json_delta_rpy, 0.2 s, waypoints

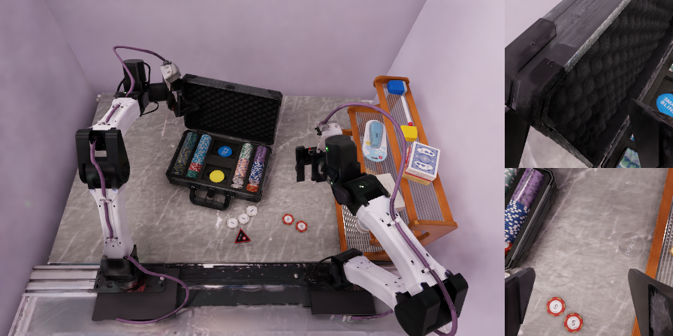R 279 -216 212, 80 17 -57, 20 -98 0, 86. L 557 159 196, 37 -91 -19, -93 -37 -6, 86. Camera -187 -1 951, 52 -4 -85, -1 -100 4

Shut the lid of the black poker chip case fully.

{"right": {"position": {"x": 0.0, "y": 0.2, "z": 0.1}, "rotation": {"roll": 0.0, "pitch": 0.2, "yaw": 0.1}}, "left": {"position": {"x": -68.5, "y": 11.0, "z": 8.2}, "rotation": {"roll": 12.4, "pitch": -18.4, "yaw": -7.2}, "grip": 0.91}}
